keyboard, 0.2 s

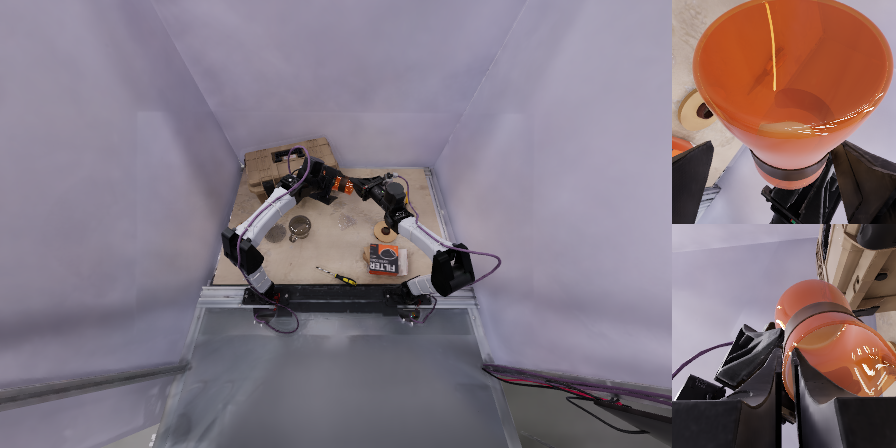R 76 647 555, -58 3 81, -2 100 -5, 6. L 14 671 544, 44 66 62, 29 -75 59, 86. Camera 961, 1 88 48, 100 -1 0

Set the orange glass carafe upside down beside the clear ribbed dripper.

R> r1 x6 L> d4 f2 w4
